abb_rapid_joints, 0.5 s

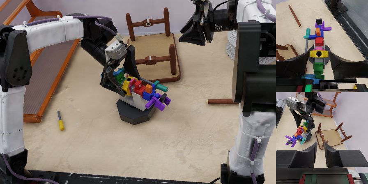R joints -4 95 80 -38 -76 -67, 384 -169 254, 20 96 -20, 96 -15 24, 26. L joints -28 122 101 -70 60 91, 300 -1 128, -43 -76 -49, -87 49 0, 77. Camera -250 -196 701, 65 21 -73, 14 -98 -16
T_ROB_R: MoveAbsJ [-3.9,95.4,80.0,-37.6,-76.0,-66.9], vmax, fine, tool0;
T_ROB_R: g_MoveTo 25.9;
T_ROB_L: MoveAbsJ [-28.0,121.9,101.4,-70.2,60.2,91.3], vmax, fine, tool0;
T_ROB_L: g_MoveTo 77.3;

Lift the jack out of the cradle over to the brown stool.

T_ROB_R: g_MoveTo 26.0;
T_ROB_L: MoveAbsJ [-28.0,121.9,101.4,-70.3,60.3,91.3], vmax, fine, tool0;
T_ROB_L: g_MoveTo 45.7;
